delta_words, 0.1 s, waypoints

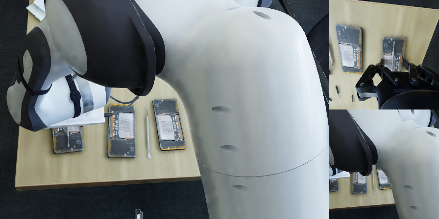R -92 841 490, 0 100 -1, -98 0 -21, 71. Camera 850, 16 82 55, 98 -19 0

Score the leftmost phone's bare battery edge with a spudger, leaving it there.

R right 0 tipaway 0 open 12
